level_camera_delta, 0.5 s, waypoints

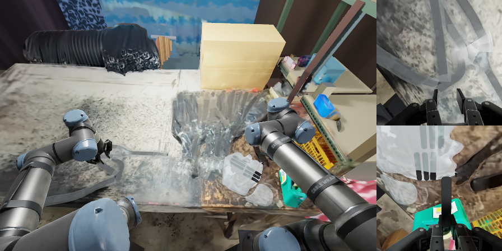R 446 737 436, 30 94 -18, 57 -2 82, 16. L -411 777 435, 0 100 0, 56 -1 83, 36. Camera 926, 1 76 65, 100 -2 0

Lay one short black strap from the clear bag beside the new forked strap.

R303550585513492510484 L500500500500500500499
